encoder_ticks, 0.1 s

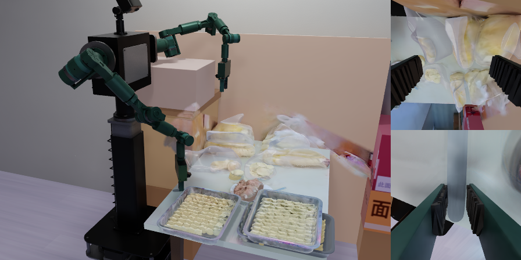R joints -54 109 39 -17 22 56 24, 290 -43 18, 0 0 -100, 51 -86 0, 21. L joints 158 -25 -137 -101 84 -64 -48, 362 478 453, -1 -1 -100, -5 100 -1, 80. Camera 960 -1608 967, -33 88 -34, 94 35 0
1438,3283,2491,1849,2299,2681,2318,21,3851,1759,493,904,3000,1315,1497,80

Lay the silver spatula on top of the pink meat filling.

1431,3265,2464,1794,2313,2713,2285,16,3851,1759,493,904,3000,1315,1497,80
